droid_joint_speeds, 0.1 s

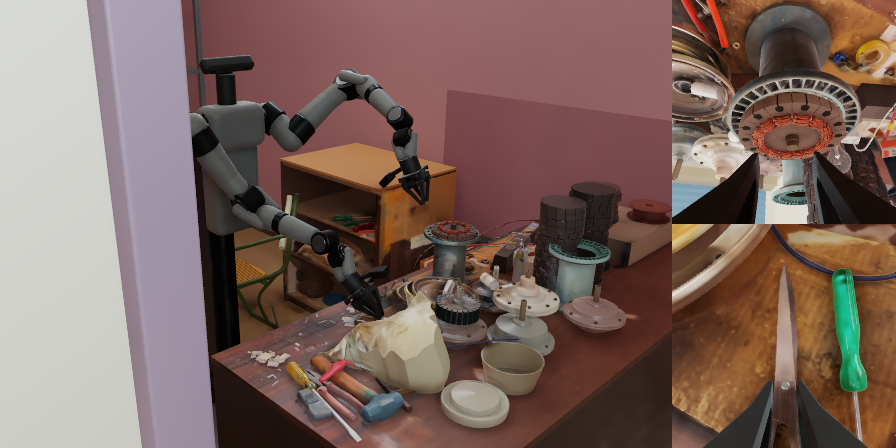R joints -5 -28 -3 -66 -35 37 -15, 611 40 24, 64 28 -72, 39 -92 -1, 15. L joints 31 137 49 -108 -11 -34 -45, 520 319 272, 37 17 -91, -37 93 2, 33. Camera 1700 -1135 871, -69 64 -34, 68 73 0

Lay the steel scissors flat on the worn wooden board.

[-0.24, 0.10, 0.01, 0.40, 0.34, -0.19, 0.25, 1.00, 0.00, 0.00, 0.00, 0.00, 0.00, 0.00, 0.00, 0.63]
